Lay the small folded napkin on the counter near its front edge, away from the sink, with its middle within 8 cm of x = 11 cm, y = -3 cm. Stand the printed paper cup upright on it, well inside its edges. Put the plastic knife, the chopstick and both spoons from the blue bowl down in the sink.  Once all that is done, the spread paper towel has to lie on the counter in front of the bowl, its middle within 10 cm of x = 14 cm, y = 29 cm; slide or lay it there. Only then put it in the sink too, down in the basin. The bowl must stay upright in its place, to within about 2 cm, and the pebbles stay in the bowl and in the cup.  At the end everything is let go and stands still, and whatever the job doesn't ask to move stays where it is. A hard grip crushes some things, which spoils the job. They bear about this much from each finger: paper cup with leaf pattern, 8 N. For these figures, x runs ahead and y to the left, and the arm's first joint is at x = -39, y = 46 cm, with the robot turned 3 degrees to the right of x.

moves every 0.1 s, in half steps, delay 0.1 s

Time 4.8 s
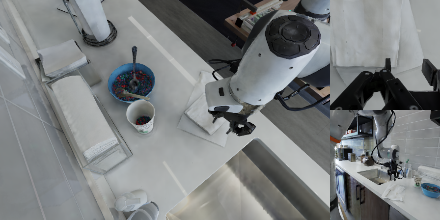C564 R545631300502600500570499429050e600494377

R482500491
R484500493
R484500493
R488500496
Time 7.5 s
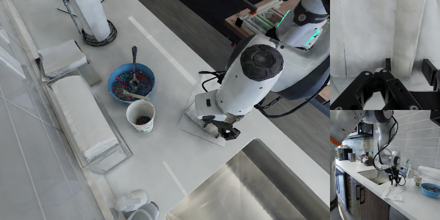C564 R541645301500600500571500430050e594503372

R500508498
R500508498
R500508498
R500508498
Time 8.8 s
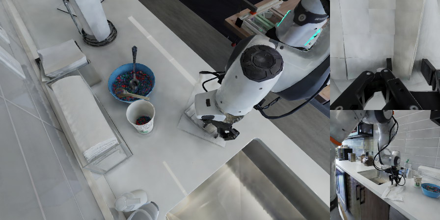C564 R540645301499600500569500428043e594503372

R510492498500500498462
R516492499500498496471
R514492500502500496474
R514490502502500496474
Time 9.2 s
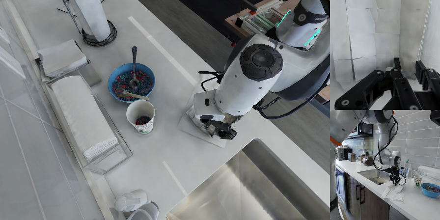C564 R539644300499600499569500428026e594503372

R514490502502500496474
R512490502
R512490502
R512490502
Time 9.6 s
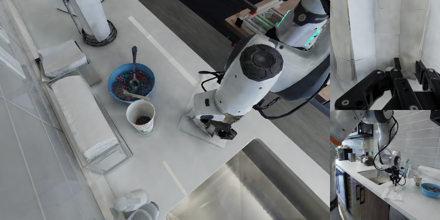C564 R539644300499600499569500428026e594503372

R512490502
R512490502
R508490502
R506490504
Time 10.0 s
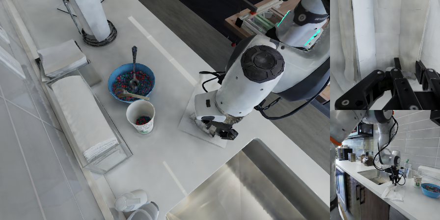C564 R540644300500600500570500428026e594503372

R502490504
R500492504
R500492504
R500494502
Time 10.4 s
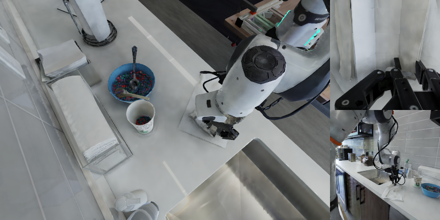C564 R541644300500600501570500428026e595503372

R502496502
hold
R504500502
R504500502
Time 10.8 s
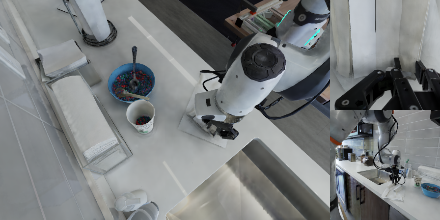C564 R541643300500600500569500428026e595502372

R502500502
hold
hold
hold
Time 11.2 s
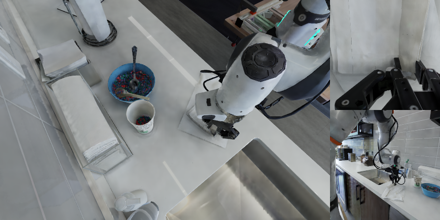C564 R541643300501600501569500428026e595502372

hold
hold
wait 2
R500502500498498500514
R500502500498498500511
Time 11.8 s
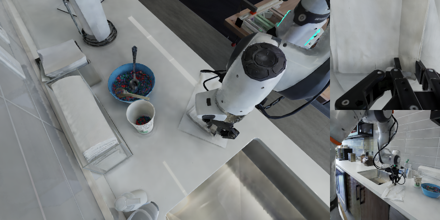C564 R541643301501600501569500428026e595502372

R500502500498500502511
hold
hold
hold
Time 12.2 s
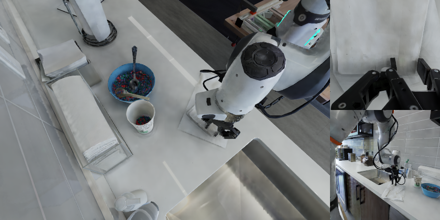C564 R541643301501600500570500428037e595502373

hold
hold
hold
hold
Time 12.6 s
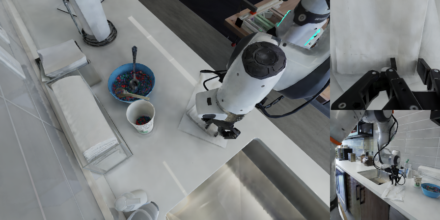C564 R541643301500600499570499428037e595502373

hold
R498494500
R498488500
R502488492
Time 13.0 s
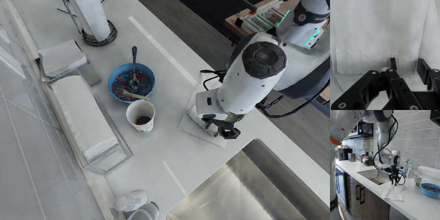C564 R541643300500600499570499428037e595502373

R508490486
R510506488
R510520490
R508528494
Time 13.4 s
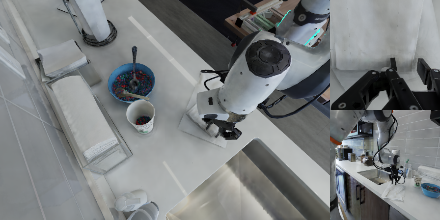C564 R542642299500600499570499428037e595501373

R504530494
R498532494
R496534494
R494534492
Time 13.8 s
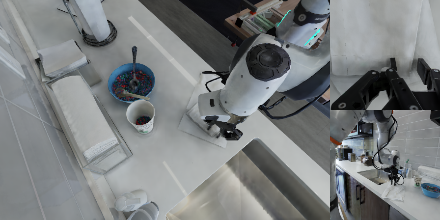C564 R543644300500600499570499428037e595502372

R492536492
R492538492
R492540492
R492538492
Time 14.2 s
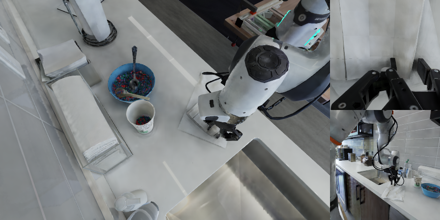C564 R543645300500600499569499428037e595502372

R492538492
R492538492
R492538492
R492538492
R492538492
R492538492
R492536492
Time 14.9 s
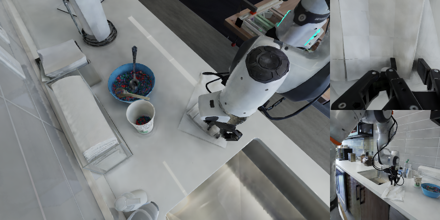C564 R543645299500600499569499428037e595502372

R492536492
R492536492
R492536492
R492536492
R492536492
R492536492
R492536492
R492536492
R492536494
R492536494
R492536494
R492536494
R494518496502498500464
R496498498502498500464
R498496496502498500467
R504498496502498498475
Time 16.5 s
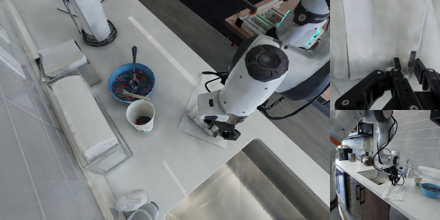C564 R542643299499600499569500428016e595502372

R504502502502498498485
R504502504504498496490
R502498504502498498491
R502496504502498498491
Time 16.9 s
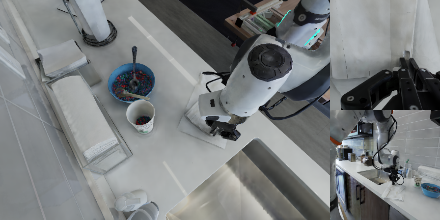C564 R542643299499600499569500428009e596502372

R502496504502498498491
R502496504
R502496504
R502496504
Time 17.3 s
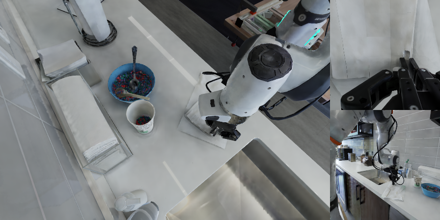C564 R542643299499600499569500428009e596502372

R502496504
R502496504
R502496502
R502494502
R500494500
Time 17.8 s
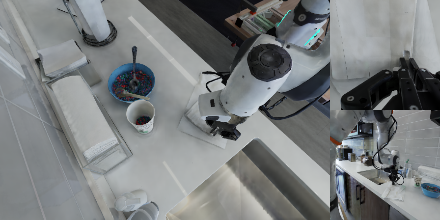C564 R543643299500600499569499428009e596502372

R498494500
R498496498
hold
hold
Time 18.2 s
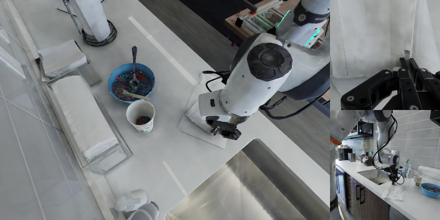C564 R543643299500600500570499428009e596501372

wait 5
R498492500
R498482500
R498474500
R500468502
R498462506
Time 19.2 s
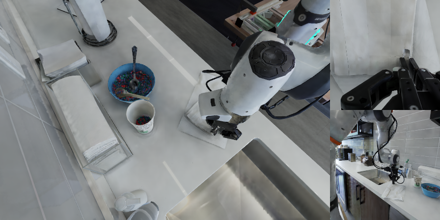C564 R542640299500600500570500429009e596500373

R498456510
R493444516
R491434520
R497448516
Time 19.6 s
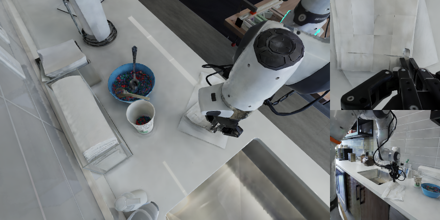C564 R540633300499600500570501429009e598497375

R506468512
R514488506
R518500505498502494491
R518504505498502494491
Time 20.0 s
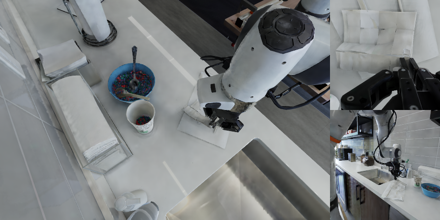C564 R539628301498600501571502429009e599495377

R516504503498504496491
R512502502
R508500500
R502496498
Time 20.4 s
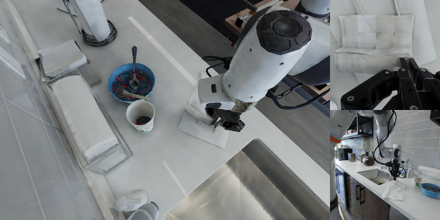C564 R540629302500600501570500428009e600495377

R500496498
hold
hold
hold
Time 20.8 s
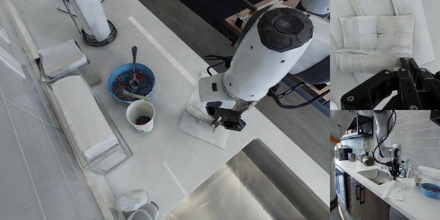C564 R541629302500600501569500428009e600494377

R498502498
R498502496
R498502498
hold
hold
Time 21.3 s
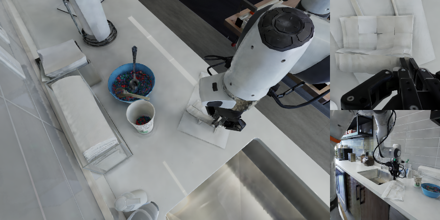C564 R541629301500600500569500428009e600494377

hold
hold
R494478506500516500491
R488456512500532500491
R483434519500546500491
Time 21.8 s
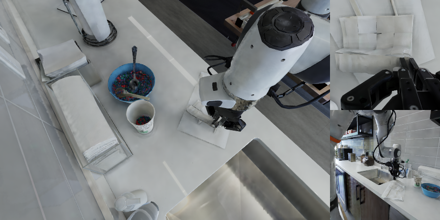C564 R540627301500600499566499425009e601493378

R483420527502554500491
R487418536504558498491
R491422540506558498491
R490434546506558496491
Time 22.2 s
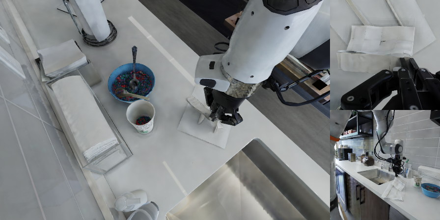C564 R536616304499600497544498410009e604489381

R490444550506558496491
R488458558504560496491
R488466564504560496491
R487478572504560496491
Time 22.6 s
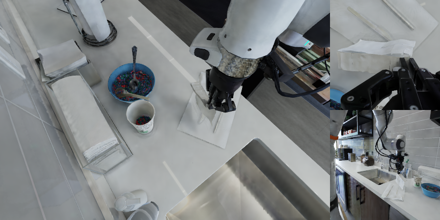C564 R533609309499600497520498402009e608486384

R487484576504558496491
R485492580504558496491
R483496581504560496491
R481498581504560496491
